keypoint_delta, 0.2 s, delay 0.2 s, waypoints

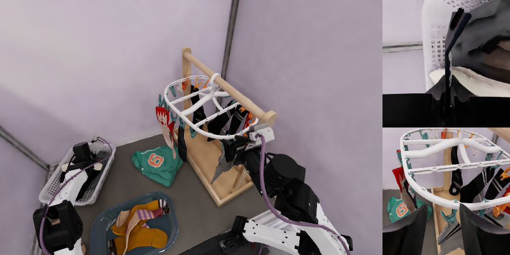R 131 430 345, -34 -6 94, 94 0 34, 42. L -605 786 488, -59 52 62, 63 77 -4, 4. Camera 916, 0 73 68, 100 0 0

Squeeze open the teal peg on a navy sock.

R500501501494499497502499501 L505497507487492496494497496
